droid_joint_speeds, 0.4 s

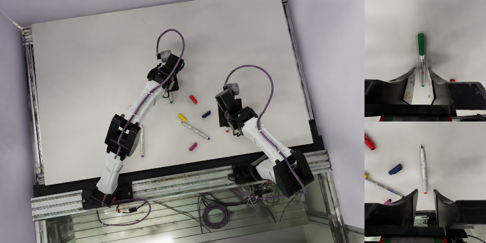R joints 24 77 44 -40 9 25, 224 -218 56, 34 -2 -94, -5 -100 0, 36. L joints -38 137 114 -49 -11 -37, 405 -3 21, 34 -5 -94, 0 -100 5, 31. Camera 15 5 1390, 17 -3 -99, -16 -99 0

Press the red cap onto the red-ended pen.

[0.00, -0.01, 0.00, 0.00, 0.00, 0.00, 0.57, -0.04, -0.18, 0.02, -0.02, -0.02, -0.10, 0.63]
